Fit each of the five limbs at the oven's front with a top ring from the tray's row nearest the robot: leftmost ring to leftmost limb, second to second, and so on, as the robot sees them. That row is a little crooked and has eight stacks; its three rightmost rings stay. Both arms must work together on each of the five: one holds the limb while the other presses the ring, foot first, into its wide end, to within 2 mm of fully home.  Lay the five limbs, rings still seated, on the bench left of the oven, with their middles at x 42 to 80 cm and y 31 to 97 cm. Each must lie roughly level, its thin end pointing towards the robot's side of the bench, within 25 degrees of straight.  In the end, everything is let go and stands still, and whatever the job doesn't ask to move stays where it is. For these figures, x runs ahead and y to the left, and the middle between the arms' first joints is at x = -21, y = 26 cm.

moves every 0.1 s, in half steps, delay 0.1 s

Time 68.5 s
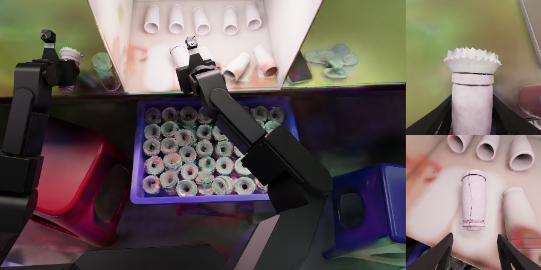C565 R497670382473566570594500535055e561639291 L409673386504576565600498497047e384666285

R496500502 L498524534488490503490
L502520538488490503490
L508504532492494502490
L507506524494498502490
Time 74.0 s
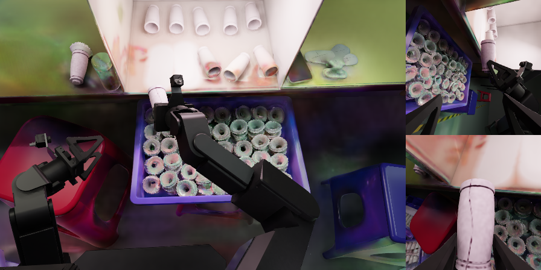C565 R475672346451566557587541527043e558659280 L444666322565525571523404512079e409699229

R446512425489498519490 L504530496494498498500
R449508429489498519490 L502526494
R453504436489498517490 L500520494
R466504452493496512490 L498518492e462500492
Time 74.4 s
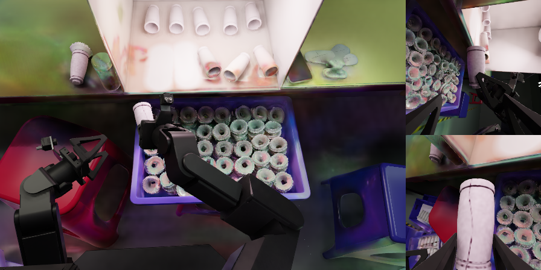C565 R466674334445565553582552522043e553667277 L445668322565524572521403513079e409699226

R468504458495496512490 L496518492e454500494
R474508461493500512490 L490520492498502506500
R470510459491498512490 L492510494
R474504465494498510490 L494512496
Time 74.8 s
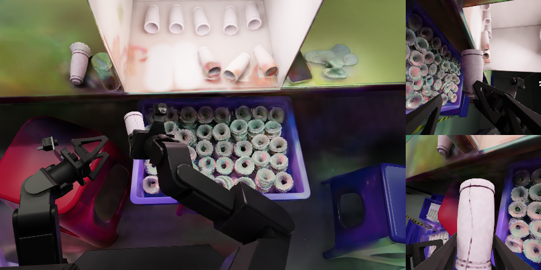C565 R461675328441563550579558520043e549671275 L445669321566525571522403513079e405699226

R485502477498498506490 L496508498e470498501
R485502477498498506490 L496504500e464498504
R489506477496498506490 L496504498
R483506475496498506490
